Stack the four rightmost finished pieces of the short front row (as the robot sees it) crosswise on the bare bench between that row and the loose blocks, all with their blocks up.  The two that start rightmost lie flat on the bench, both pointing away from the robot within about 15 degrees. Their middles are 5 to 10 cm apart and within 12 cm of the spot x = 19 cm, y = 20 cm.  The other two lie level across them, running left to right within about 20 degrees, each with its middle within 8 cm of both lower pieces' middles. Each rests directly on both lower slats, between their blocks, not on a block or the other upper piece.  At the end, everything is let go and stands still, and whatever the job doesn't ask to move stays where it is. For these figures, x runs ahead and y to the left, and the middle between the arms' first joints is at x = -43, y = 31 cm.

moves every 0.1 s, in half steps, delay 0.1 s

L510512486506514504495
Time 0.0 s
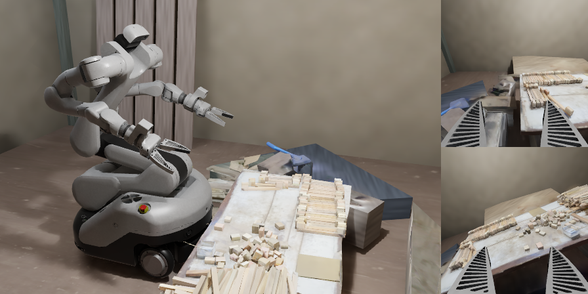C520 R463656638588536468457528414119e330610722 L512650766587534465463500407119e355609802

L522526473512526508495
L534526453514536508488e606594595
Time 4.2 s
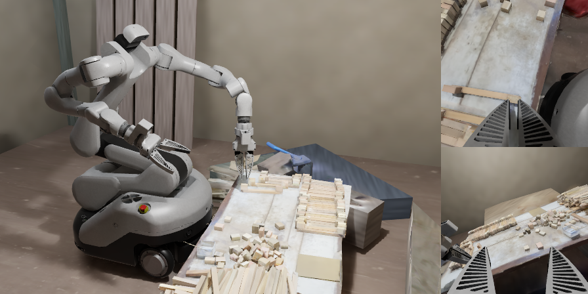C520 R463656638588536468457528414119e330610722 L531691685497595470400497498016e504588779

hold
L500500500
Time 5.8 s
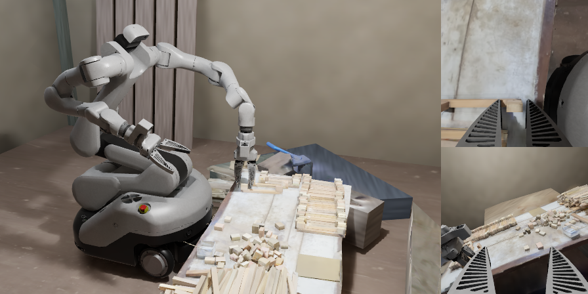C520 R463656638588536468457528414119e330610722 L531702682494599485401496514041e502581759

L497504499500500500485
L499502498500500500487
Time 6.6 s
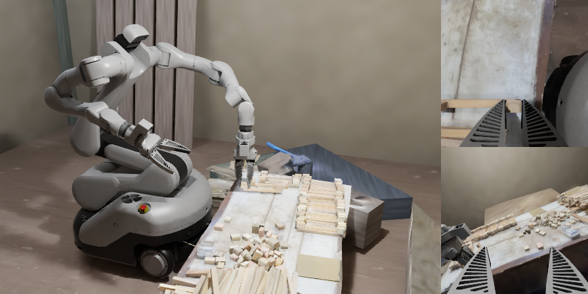C520 R463656638588536468457528414119e330610722 L530698681494599485401496514031e502578760

L499448492
L502478495e502476499
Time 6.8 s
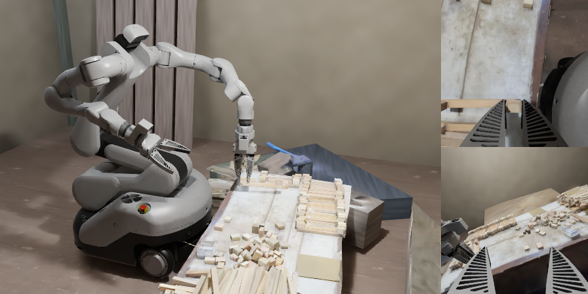C520 R463656638588536468457528414119e330610722 L530692681494599484401496514031e503576760

L497494499e499486498
L507492497
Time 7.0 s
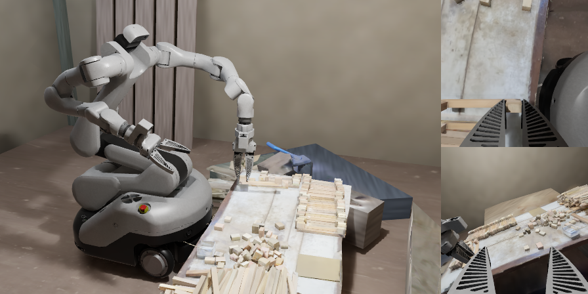C520 R463656638588536468457528414119e330610722 L529692681494599485401496514031e503574760

L504496499
hold
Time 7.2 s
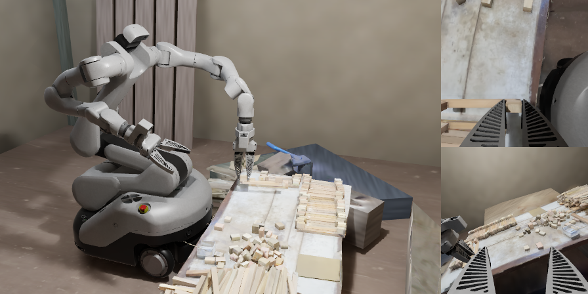C520 R463656638588536468457528414119e330610722 L530691681494599485401496514031e503574760

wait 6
L485500471500506500490
L471500445500512500490
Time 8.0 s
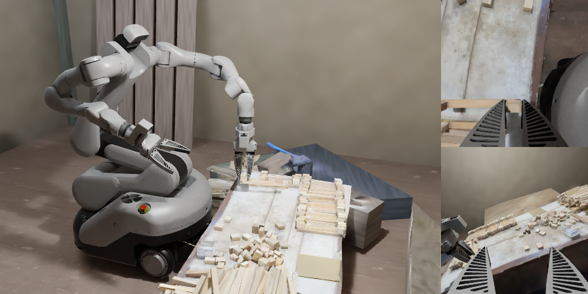C520 R463656638588536468457528414119e330610722 L529691679494599485401496515031e502574758

L458508424500516500490
L454516417500518500490
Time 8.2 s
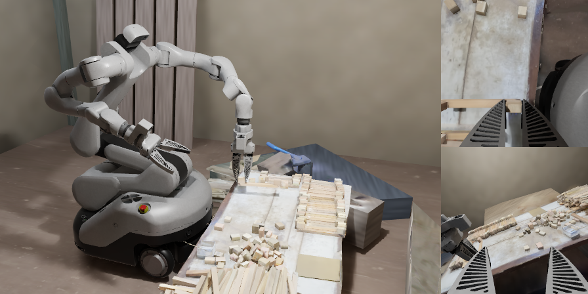C520 R463656638588536468457528414119e330610722 L526692674493599485402496518031e501574753

L453534421500518500490
L455550427500516500490
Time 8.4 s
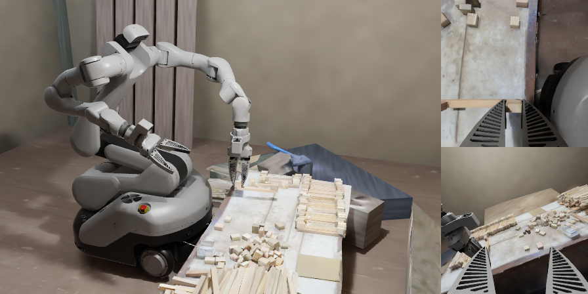C520 R463656638588536468457528414119e330610722 L521694663492599485403496526031e496575744

L470550460500510500490
L484540485
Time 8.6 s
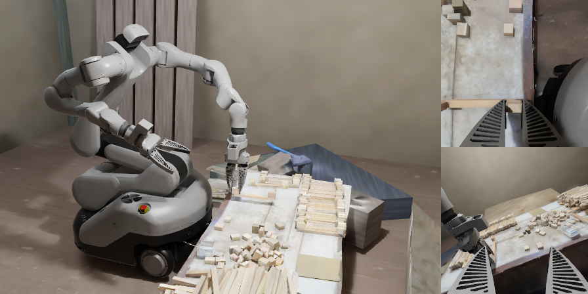C520 R463656638588536468457528414119e330610722 L518699658492598485405496530031e493577739

L499528503
L501520502
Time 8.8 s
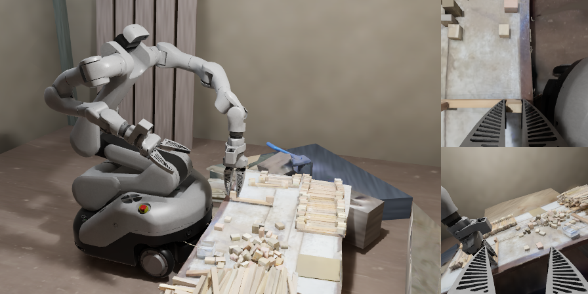C520 R463656638588536468457528414119e330610722 L517701658491598485405496530031e491579737

L501512504502500499519
L501508504502500499519
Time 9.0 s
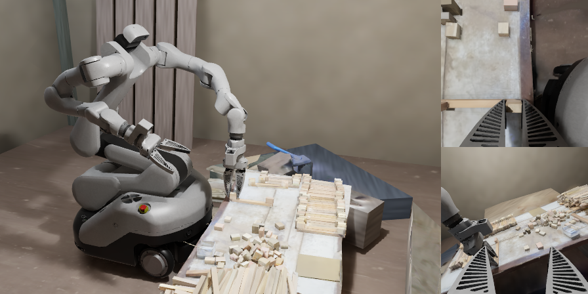C520 R463656638588536468457528414119e330610722 L517702658491598485405496530032e491579737

L501504502500500500516
L500504504
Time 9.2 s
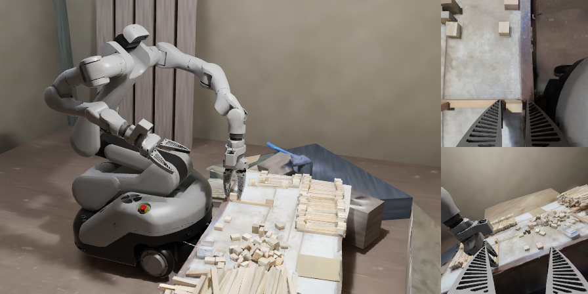C520 R463656638588536468457528414119e330610722 L518702658492599485405496530048e491580737

L499504503
hold
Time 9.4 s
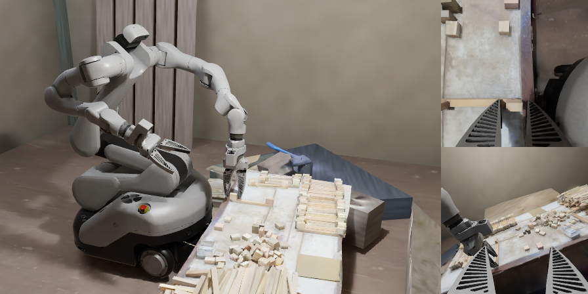C520 R463656638588536468457528414119e330610722 L518703658492599485405496530049e491580737

hold
hold
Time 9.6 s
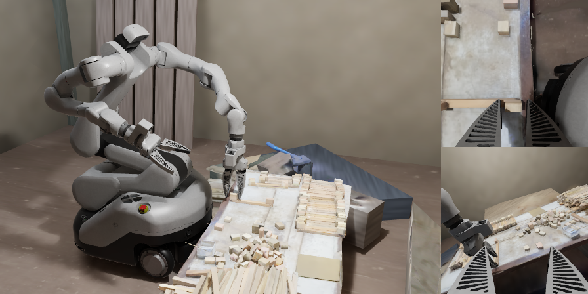C520 R463656638588536468457528414119e330610722 L517703658492599485405496530049e491580737

hold
L501476502
L501452502
L515436524502498499500
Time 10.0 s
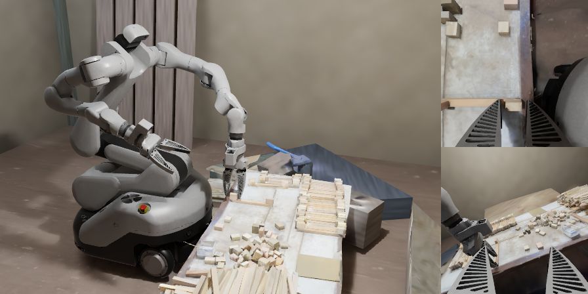C520 R463656638588536468457528414119e330610722 L518700658492599485405496530049e492578738

L528434547504496499500
L544454571506494498500
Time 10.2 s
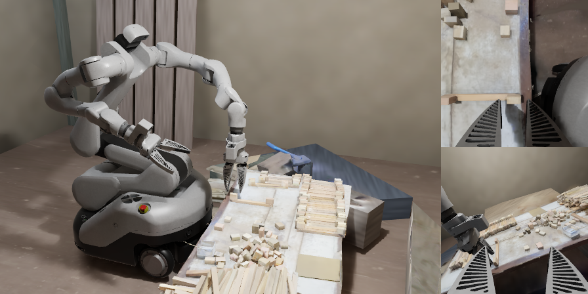C520 R463656638588536468457528414119e330610722 L519695661492599486404496529049e494575741

L551474583506492500500
L556490597508492499500
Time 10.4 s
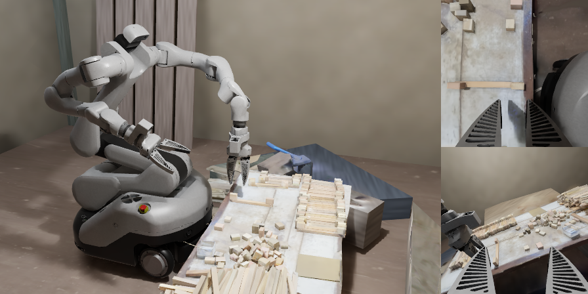C520 R463656638588536468457528414119e330610722 L523691668493599487404497527049e497572746

L556494598508492499500
L554496597508492499500
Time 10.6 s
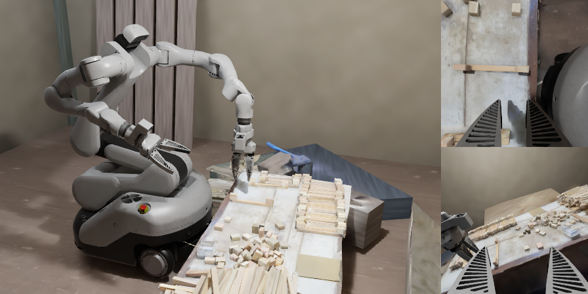C520 R463656638588536468457528414119e330610722 L530690680494599491403496524049e501570753

L552498592506492498500
L546500577506492498500
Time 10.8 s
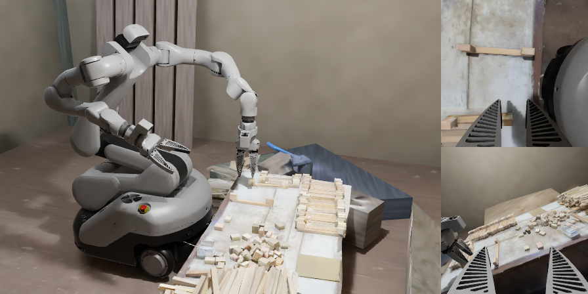C520 R463656638588536468457528414119e330610722 L534690687494600492402496522049e502569757

L542502567506494498500
L522498536
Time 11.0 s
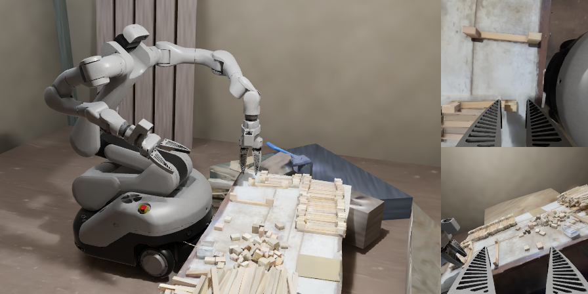C520 R463656638588536468457528414119e330610722 L539691696495600495402496519049e503568762

L509496514
hold
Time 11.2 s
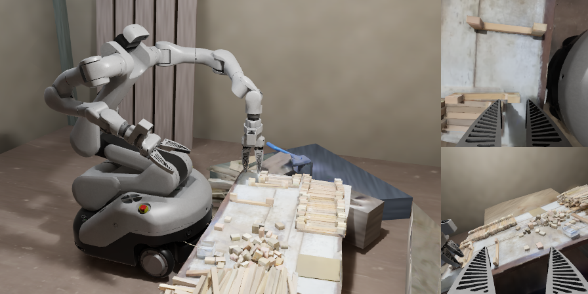C520 R463656638588536468457528414119e330610722 L540690697495600495402496518049e504567763

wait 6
L500524500496500501500
L500548500492500501500
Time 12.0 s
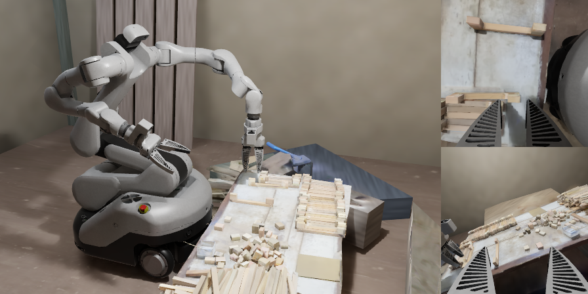C520 R463656638588536468457528414119e330610722 L540691697495600494402496519049e504569764

L499558503494498502500
L497556503
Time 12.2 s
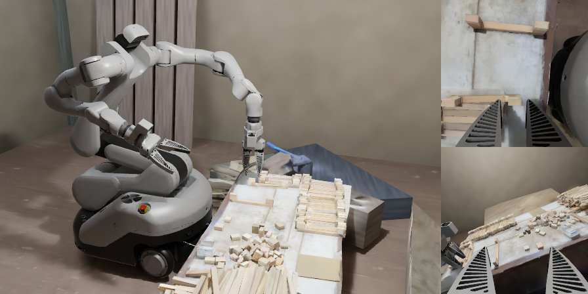C520 R463656638588536468457528414119e330610722 L540697698495600492402496519049e504571765

L500540500
L498530501
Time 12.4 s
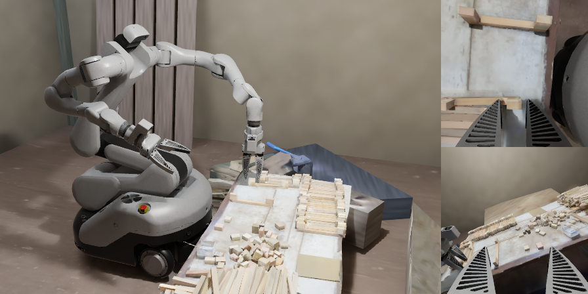C520 R463656638588536468457528414119e330610722 L540701697494599492402496518049e504574764

L500516500499500498469
L501508502499500498469
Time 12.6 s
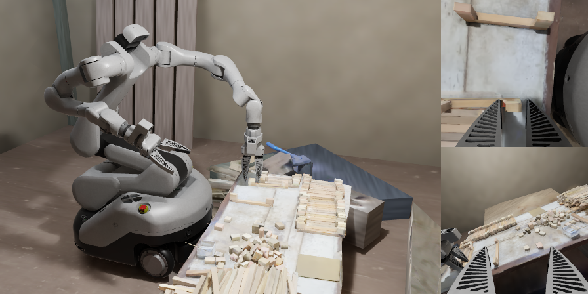C520 R463656638588536468457528414119e330610722 L540702697494599492402496518041e504575764

L500504500500500500484
L500502500500498500488
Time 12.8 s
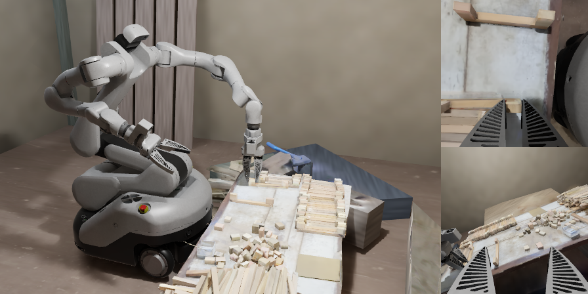C520 R463656638588536468457528414119e330610722 L541702698495599491402497519030e504575764

L498502501500498500488
L498504501500500500488
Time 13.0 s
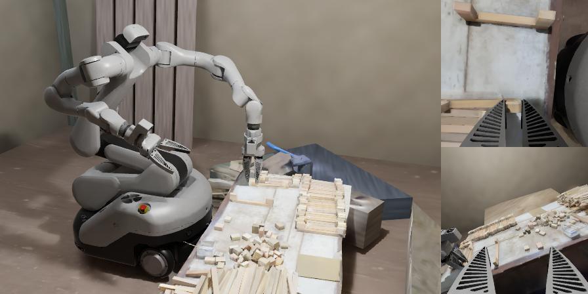C520 R463656638588536468457528414119e330610722 L541702698495600491402497518030e504575764

L497486499
L495466498
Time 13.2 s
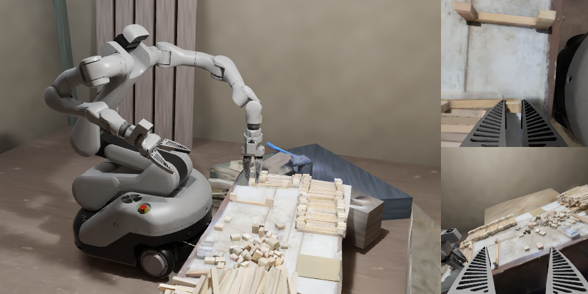C520 R463656638588536468457528414119e330610722 L540702697495600491402497519030e504575765

L494440496
L496424491
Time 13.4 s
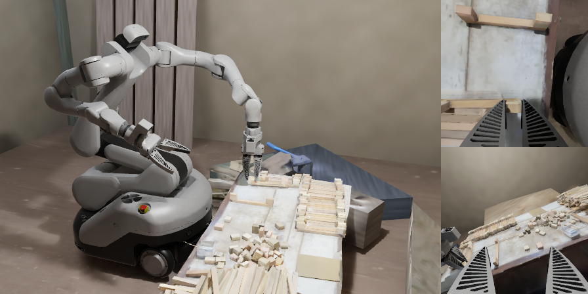C520 R463656638588536468457528414119e330610722 L539697698495600492402496519030e504572765

L499448492
L502478495
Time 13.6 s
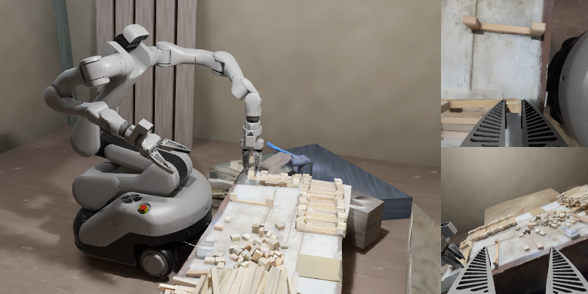C520 R463656638588536468457528414119e330610722 L539693697495600492402497519030e504570766

L499494498
L499494498
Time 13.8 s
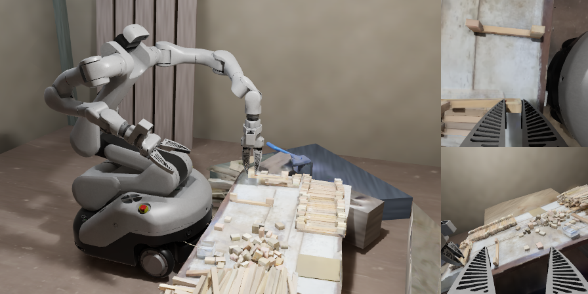C520 R463656638588536468457528414119e330610722 L540691697495600492402497519030e504569766

L499496498
L497496499
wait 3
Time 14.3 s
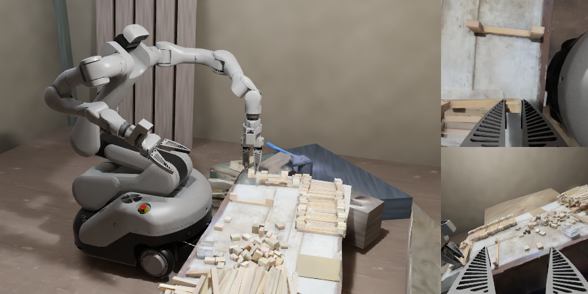C520 R463656638588536468457528414119e330610722 L539691697495600491402497519030e504568766

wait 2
L481500473500504500490
L461500446500508500490
